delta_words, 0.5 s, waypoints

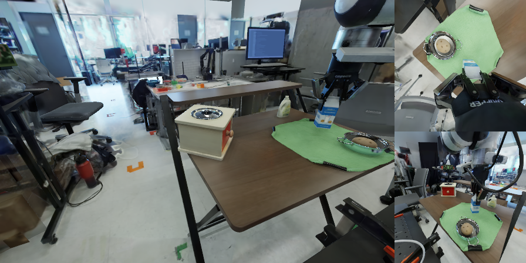R 427 182 503, -2 100 2, -97 -2 25, 38. Camera 288, -1 46 89, 100 3 0

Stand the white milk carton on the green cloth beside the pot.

R left 32 up 26 near 86 tipnear 1 ccw 17 tipright 1 close 38
